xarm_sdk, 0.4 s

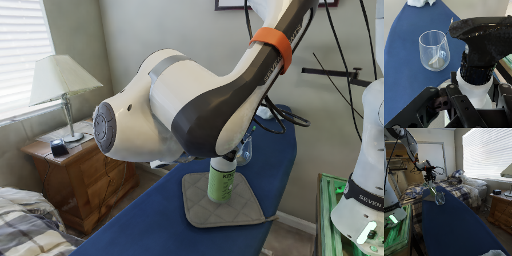R 352 122 158, -23 -85 -46, -96 29 -5, 38. Camera 200 592 437, 43 -80 -42, -88 -47 -1
arm.set_servo_cartesian([351.7, 122.1, 157.7, -173.6, -62.1, -112.4])
arm.set_gripper_position(376)

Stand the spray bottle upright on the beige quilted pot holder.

arm.set_servo_cartesian([355.7, 120.9, 151.2, -173.3, -62.7, -112.6])
arm.set_gripper_position(0)
